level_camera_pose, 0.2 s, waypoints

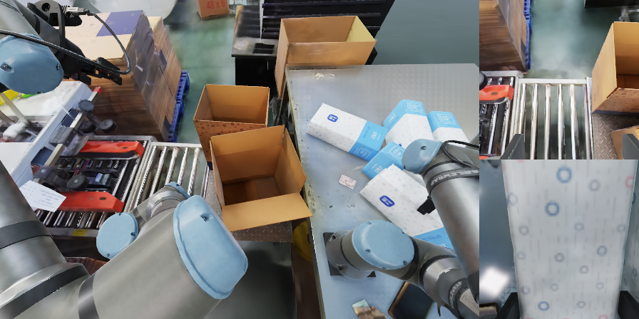R 583 636 224, 10 99 -13, 82 -1 57, 87. L -396 342 493, 2 86 50, 100 1 -4, 87. Camera 1102, -3 84 54, 100 4 0
R646659306510599487582499557087 L401586373502586550600501496087

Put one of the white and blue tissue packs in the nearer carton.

R646661306510598486582500557048
